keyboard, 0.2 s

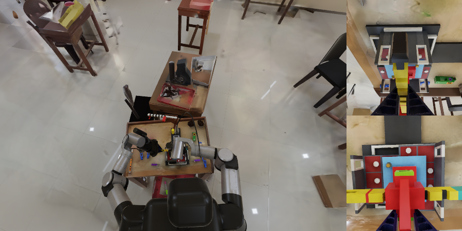R 9 1185 362, -2 96 27, 100 1 4, 20. L -111 1188 378, 48 88 2, -5 1 100, 10. Camera 1338, -2 87 50, 100 2 0

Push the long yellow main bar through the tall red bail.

R> x20 L> d5 x10
